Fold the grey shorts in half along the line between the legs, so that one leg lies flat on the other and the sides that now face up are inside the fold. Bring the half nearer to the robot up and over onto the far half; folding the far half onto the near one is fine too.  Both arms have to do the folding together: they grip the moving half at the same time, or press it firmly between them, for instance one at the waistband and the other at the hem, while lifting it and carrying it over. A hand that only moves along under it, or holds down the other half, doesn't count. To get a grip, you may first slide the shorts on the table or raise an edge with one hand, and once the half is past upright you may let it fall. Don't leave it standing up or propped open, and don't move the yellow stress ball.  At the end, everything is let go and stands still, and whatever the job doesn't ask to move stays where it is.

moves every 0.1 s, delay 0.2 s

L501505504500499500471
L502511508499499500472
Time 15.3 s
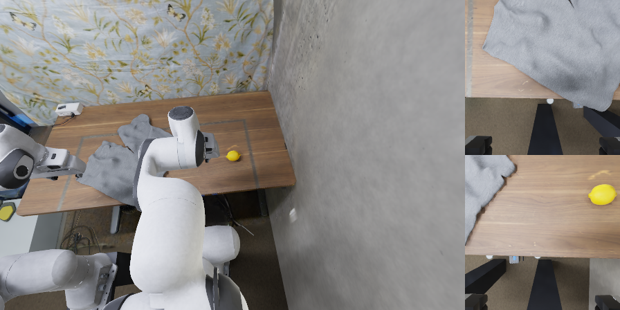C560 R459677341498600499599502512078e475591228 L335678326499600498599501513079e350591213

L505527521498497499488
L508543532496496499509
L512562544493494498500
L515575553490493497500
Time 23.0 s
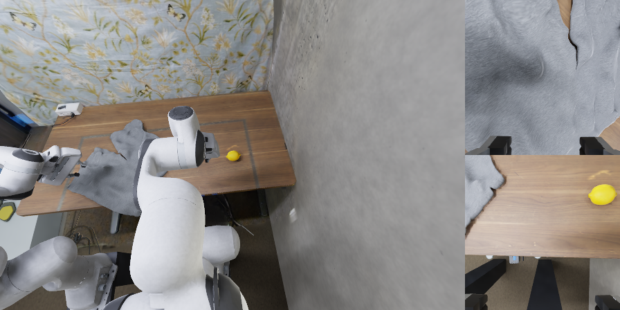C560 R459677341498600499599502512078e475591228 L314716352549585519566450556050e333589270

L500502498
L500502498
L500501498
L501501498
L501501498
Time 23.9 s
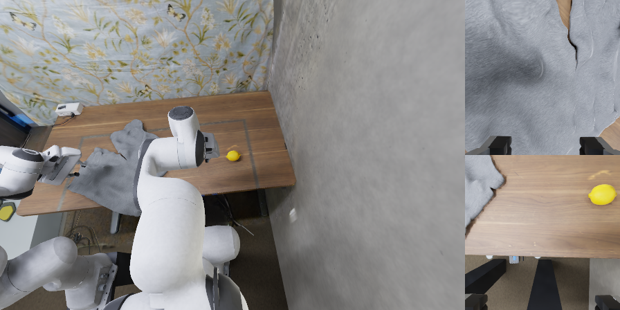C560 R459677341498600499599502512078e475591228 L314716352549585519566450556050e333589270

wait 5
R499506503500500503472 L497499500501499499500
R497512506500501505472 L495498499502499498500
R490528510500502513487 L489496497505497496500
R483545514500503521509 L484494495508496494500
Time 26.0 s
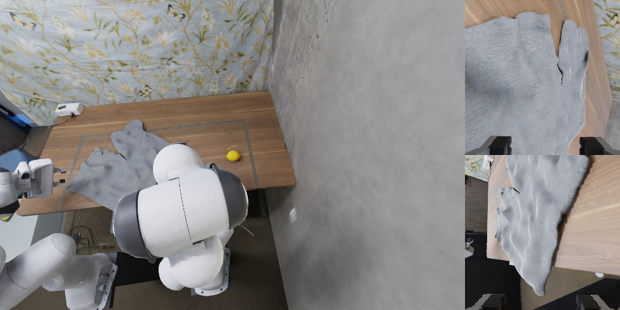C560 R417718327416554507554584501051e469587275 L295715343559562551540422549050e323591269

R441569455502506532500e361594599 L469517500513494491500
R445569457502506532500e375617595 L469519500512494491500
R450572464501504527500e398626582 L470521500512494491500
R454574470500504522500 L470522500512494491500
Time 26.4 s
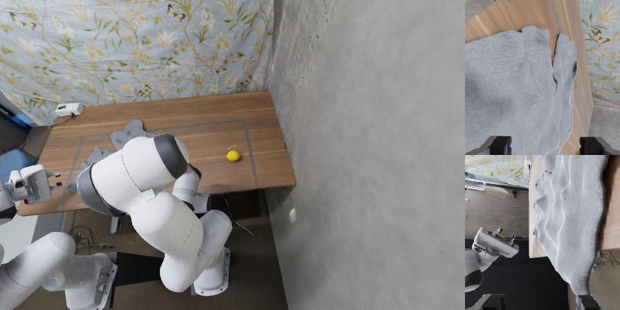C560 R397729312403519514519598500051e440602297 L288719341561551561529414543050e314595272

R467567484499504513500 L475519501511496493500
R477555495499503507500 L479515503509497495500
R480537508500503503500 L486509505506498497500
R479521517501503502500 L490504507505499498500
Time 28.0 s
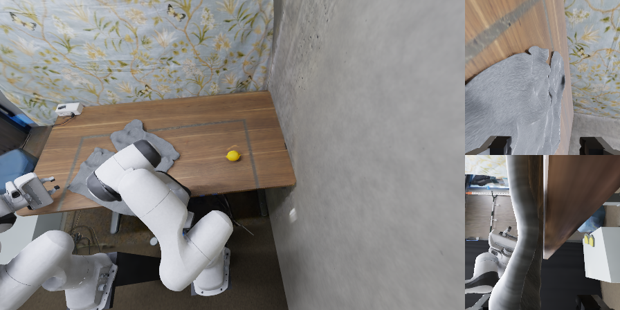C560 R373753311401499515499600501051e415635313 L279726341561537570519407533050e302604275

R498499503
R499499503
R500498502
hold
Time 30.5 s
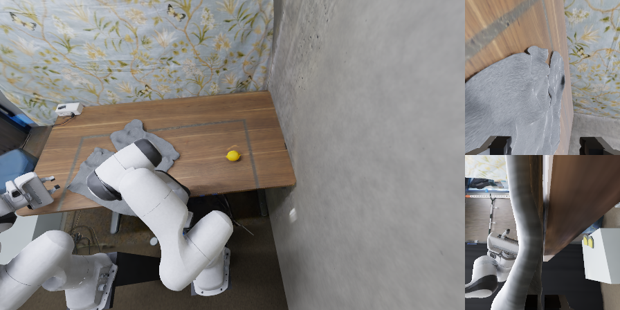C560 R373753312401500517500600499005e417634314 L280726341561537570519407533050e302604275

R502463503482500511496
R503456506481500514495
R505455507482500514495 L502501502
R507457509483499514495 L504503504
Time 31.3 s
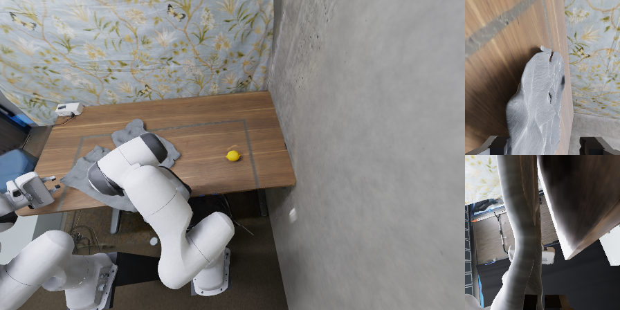C560 R374740314402492520486594470005e423626314 L281726342561537570519408533050e303604276

R501487500498498505495 L516514519
R501489500499498505495 L514514517
R500488499499498505495 L511514513
R498488498499497505495 L509514511
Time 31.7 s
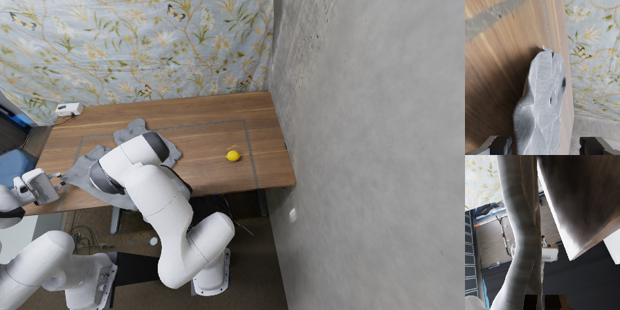C560 R375739315403492522485594468005e425624315 L285727347560538570519408534050e304604277

R498489498500497505495 L507513508
R498492499500498503495 L504513506
R500496501 L502512504
L500511504
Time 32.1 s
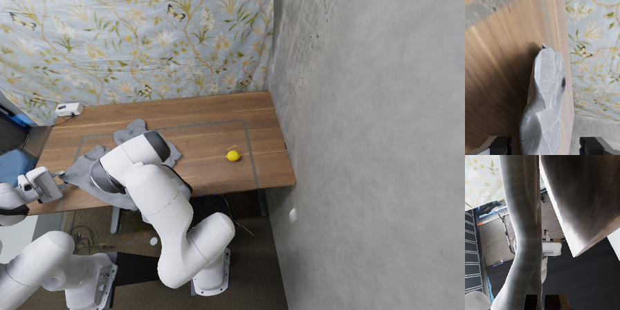C560 R375736314403488519482593467005e425624315 L287728349561538570518408534050e304604278

L500510504
L500510504
L500510504
L499508504
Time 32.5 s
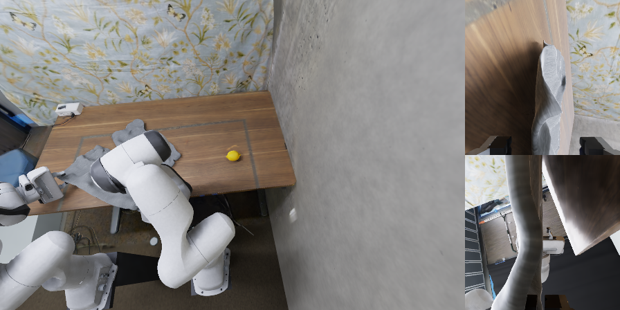C560 R375735314403487519482593467005e426624315 L288729349561538570518408534050e304605279

L497505504
L496502503
L496499502
L497498501
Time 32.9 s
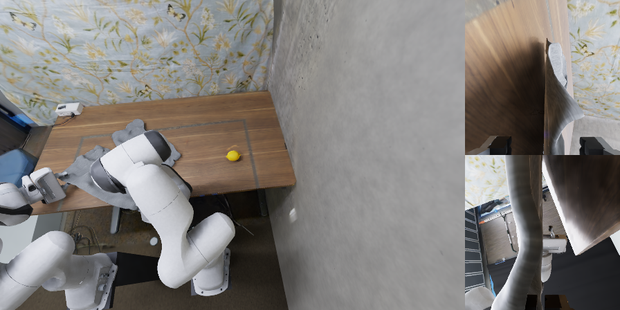C560 R375735314403487519482593467005e426624315 L288731349561537570519408533050e303606280

L499498499
L500498498
L501499498
L501499498
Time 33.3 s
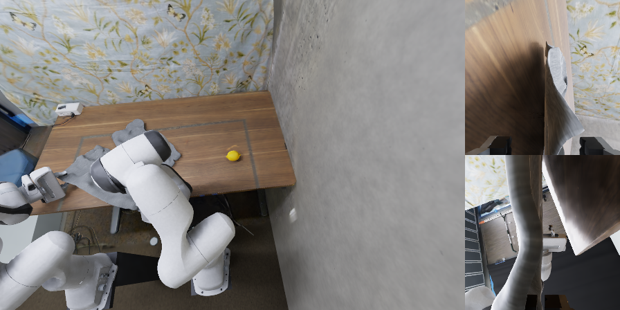C560 R375735315403487519482593467005e426624315 L287731350561538570519408533050e302606280

L501499498
L501499498
L502499499
L502499499
L502499499
L501499499
L501499498
L501499498
L501499498500500500460
L501499499500500500460
L501499499500500500466
L501499499500500500488
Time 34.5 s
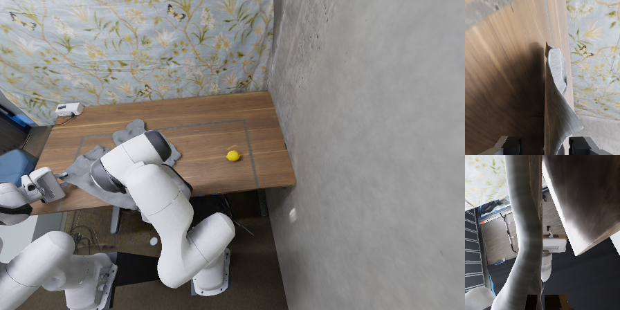C560 R375735315403487519482593467005e426624315 L287731350561537570519407533013e302606280

L500499499500500500495
L500500499499500500495
L500500499499500500495
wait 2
R499498501499500501496 L501496500498499501495
R500495502497500502496 L501492502496499502495
R502486506492500505496 L504481507491499505495
R504477509487500508495 L507470511487499508495
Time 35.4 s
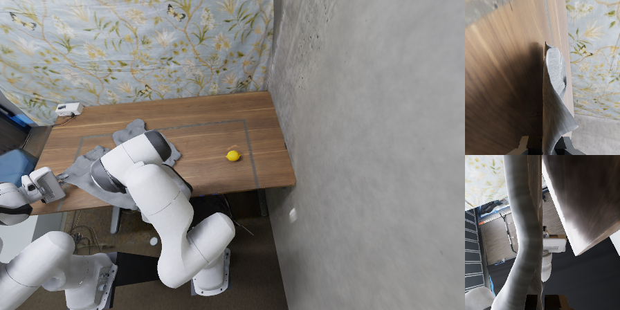C560 R375735315403488519482593467005e426623315 L287730350561537570519407533005e304605280

R508468514482500511495 L511458518482499511495
R511461517479499512495 L515449522479499513495
R514457520478499513495 L519445526478499514495
R516457522477498513495 L521445528477499515495
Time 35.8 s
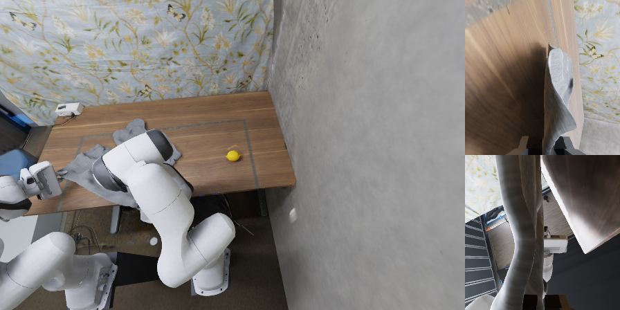C560 R376730318404481523473585455005e429621316 L289723354557552564526415546005e313599278

R517460523477498512495 L522449530478499515495
R517462524477498512495 L523454531478498514495
R518466525477498512495 L524460533479498514495
R518468527477498513495e534478496 L524464537479499514495
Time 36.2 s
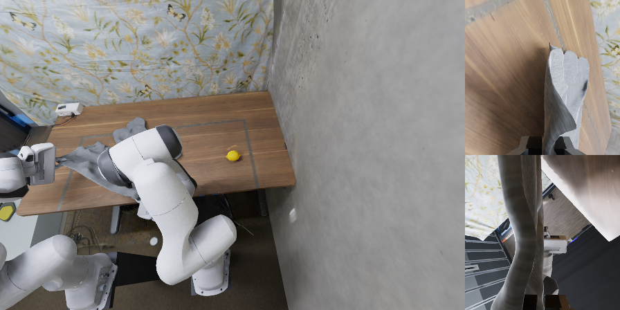C560 R381719325408474528462568438005e437615316 L295708364547573550537433564005e327591273

R518471529477498513495e533480497 L525468541479499513495
R518474530477498513495 L527472545479499513495
R518477531477497513495 L528476548479499513495
R518480532477497512495 L529480550479500513495
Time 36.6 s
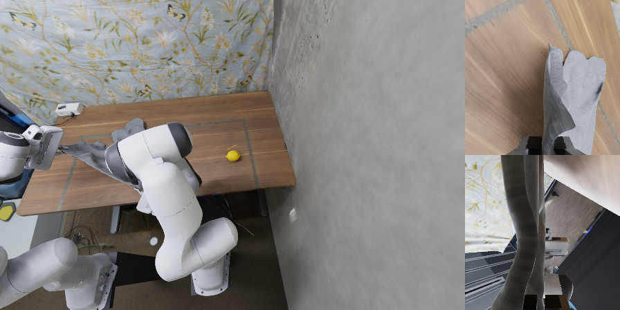C560 R386711334412468535453546424005e445611316 L301697373534589531544456578005e334589271

R518483533477497512495 L529486552478501512495
R517486534477497512495 L528492554478501511495
R517489535477497512495 L528499557477501511495
R516492536477498512495 L527504558476501512495
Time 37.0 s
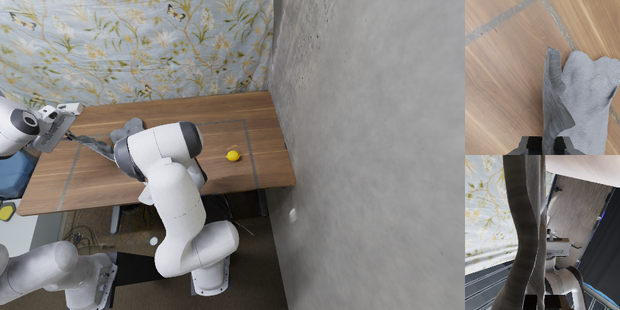C560 R394706344416464542449521416005e452608316 L310689385520597512548479585005e335591277

R514496537477498512495 L526509560476501512495
R513499537477498511495 L526512561476501513495
R513502537476498511495 L525516561476500513495
R513505538476498511495 L525519561476500513495
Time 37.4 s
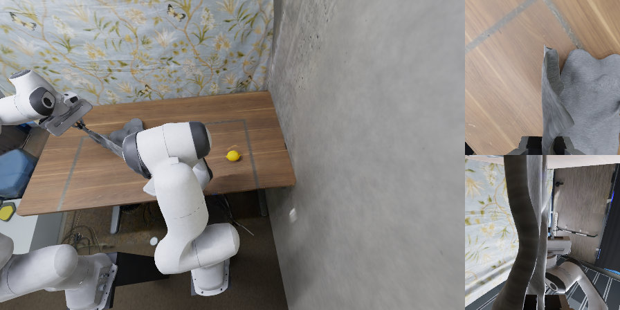C560 R401704354421463549449495414005e457607316 L319687399508599490550505587005e336600291

R509506532479498510495 L521521553479500512495
R505506527483498508495 L517521547482500510495
R500504518489499505495 L509517533489500507495
R495502512494499503495e505501502 L502512523494500504495
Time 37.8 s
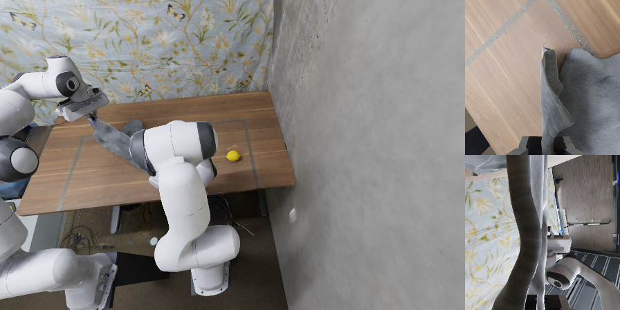C560 R407706363425466556451471418005e460607317 L326690411497595469548528583005e338615309

R493500509497499501495e504501502 L497506514497500503495
R493500508 L495502508
R494500508 L495502506
R495501507 L496502505
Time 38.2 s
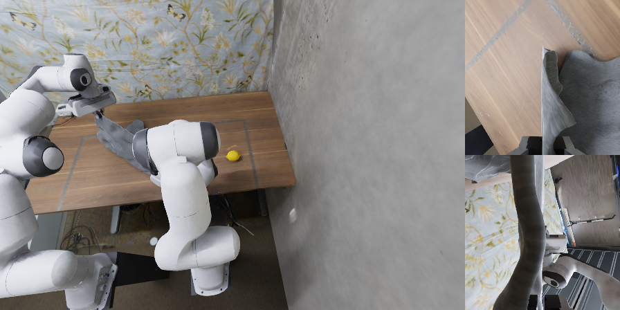C560 R407706364425467558452466419005e462607317 L328693416495593464548534581005e340627317

R496501506 L497502505
R497500505 L498502504
R498500504 L500502503
R499500502 L501501501
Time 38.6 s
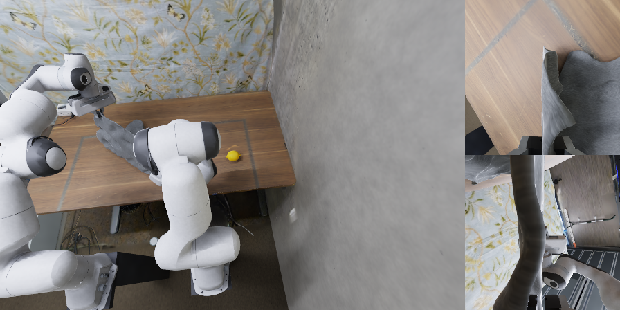C560 R406706365425467557453466419005e462607317 L327693417494593464547535581005e339629318

L502501500
L502501499
L502501499
L502501499
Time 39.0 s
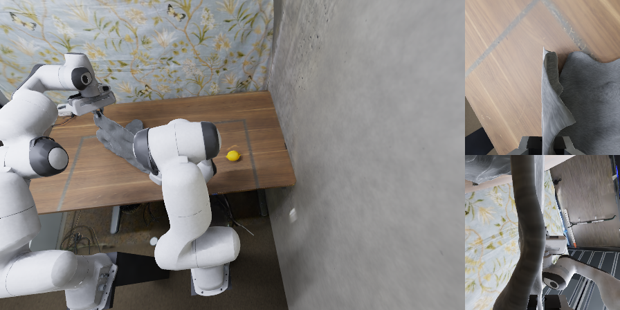C560 R405706366425468558453465419005e462607317 L326693417493593464547535581005e340630319

L502501499
L502501499
L502501499
L502501499
L502501499
L502501499
L502501499
L502501499
L502501499
R502501497501500501540 L502497500500500499540
R505502495501500501540 L502493501500500499540
R513505487503500499539 L501481503503499498539
R520508480506500497517 L496469504505499497517
R527509467510499494500 L489452499511499494500
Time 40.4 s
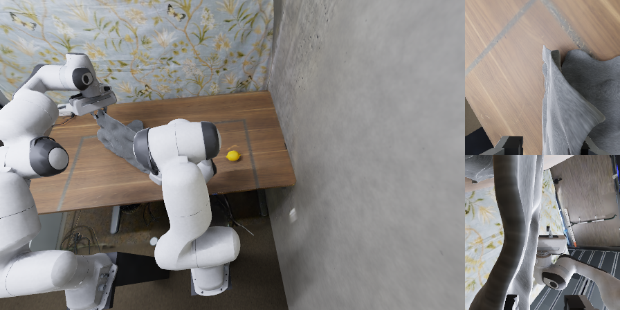C560 R406706366425467558453466419041e462607318 L328693417493593464548535581041e340630319

R531508456513499493500 L484438494515498491500
R528502450515499492500 L477430478517499488500
R523496447515499491500 L471428461517499487500
R514490449514498492500 L467435448516500487500
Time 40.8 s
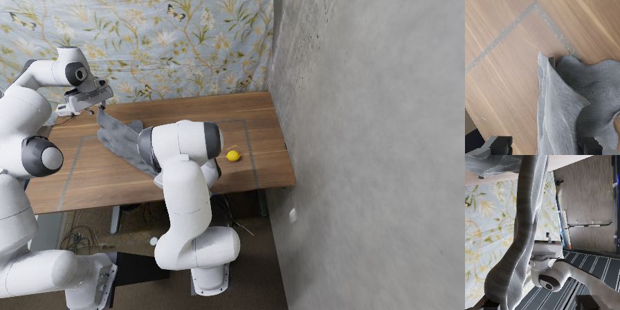C560 R412709358423465554450480416050e464609320 L326682419497597475548524584049e338621313

R508485451513498492500 L467442439514500488500
R504483460510498494500 L475458445511500490500
R502482467508497496500 L482471454508500492500
R501483476505497497500 L491484470506500494500
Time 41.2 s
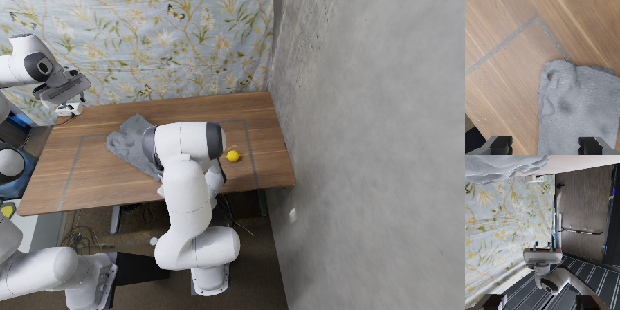C560 R415708347421465551447495415050e465609320 L316664408506599488550507586049e335604298

R501484481503496498500e504484484 L497493483504500496500
R502486485502496499500e504485485 L498496492503500496500
R502487486501496499500 L498496496503500496500
R503489486501497499500 L496494498503499496500
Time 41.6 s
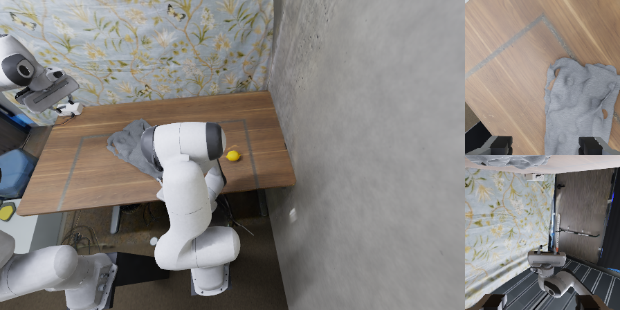C560 R415707345421464549448499415050e465609319 L315661401507599490550505586049e335597289

R503489486501497499500 L495492498504499496500
R504491489 L495492497503499497500
R504493493 L495494496
R503496497 L498496497
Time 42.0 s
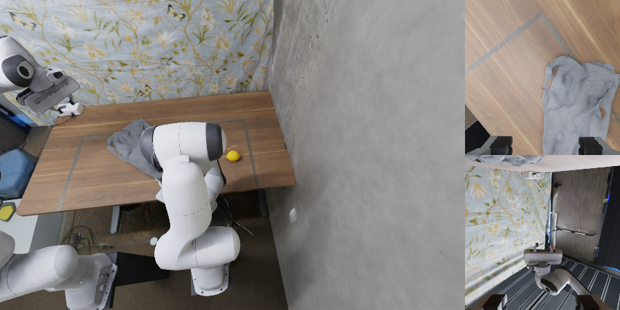C560 R415705342420464547449499414050e465607318 L315661401510599492550502587049e335597288

hold
hold
R499502502 L501502501
R499503502 L501502501
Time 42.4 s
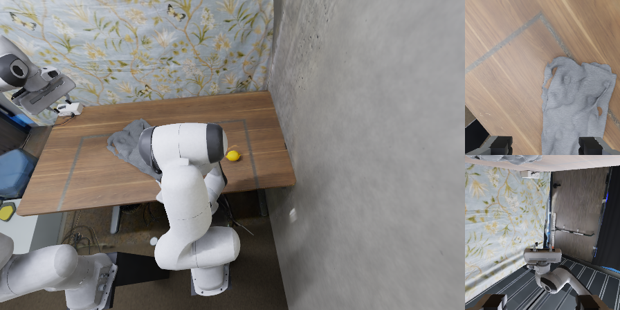C560 R416703341419465547450500414050e466605316 L314659400511599494549500587049e335596287

R499502502
R499502502
R499502502
R499502502
R499502502
R499502502
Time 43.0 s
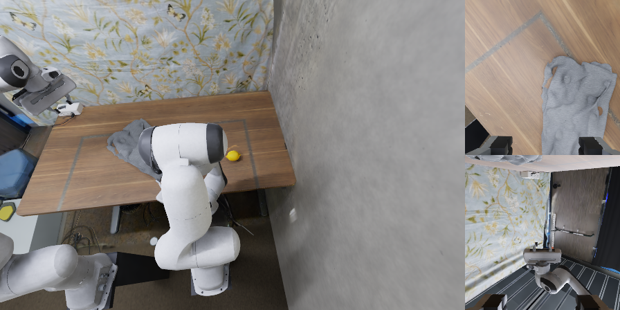C560 R416703341419465547450501414050e466605316 L314660400511599493550500587049e335596287

R499502502
R499502502
R499502501
R499503501
R499503500
R499503500
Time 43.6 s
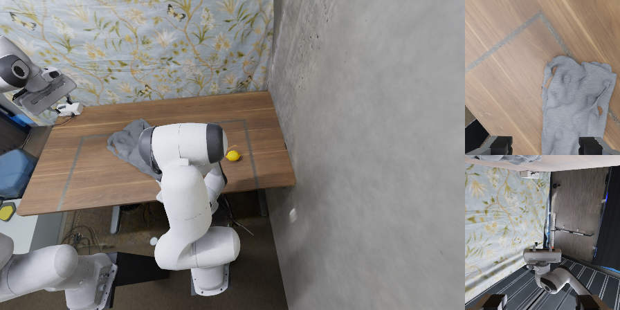C560 R416704341419465547450500413050e466605316 L314660400511599493550500587049e335596287

R500503500
R500502500
hold
hold
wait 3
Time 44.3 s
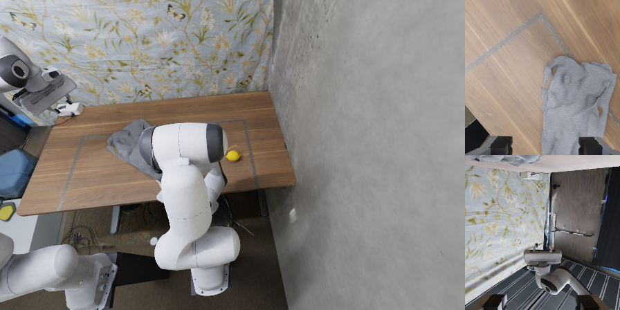C560 R416704341419465547450500413050e466606316 L314660400511599493550500587049e335596287

hold
hold
hold
hold
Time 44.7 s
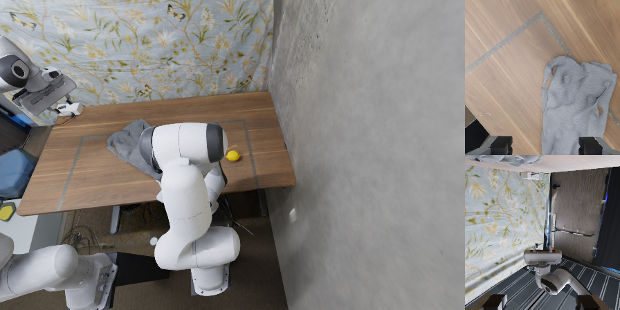C560 R416704341419465547450500413050e466606316 L314660400511599493550500587049e335596287

hold
hold
hold
hold
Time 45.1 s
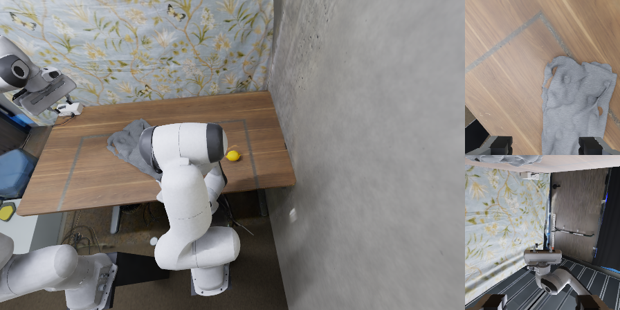C560 R416704341419465547450500413050e466606316 L314660400511599493550500587049e335596287

hold
hold
hold
hold
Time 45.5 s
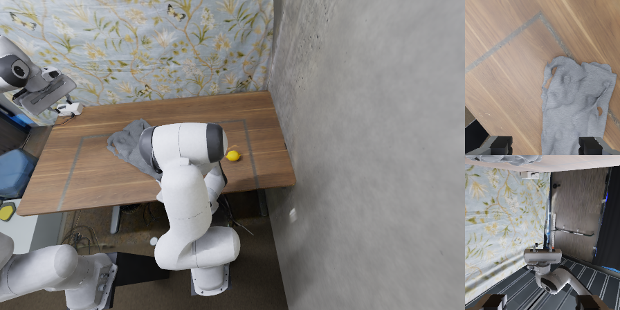C560 R416704341419465547450500413050e466606316 L314660400511599494550500587049e335596287

done
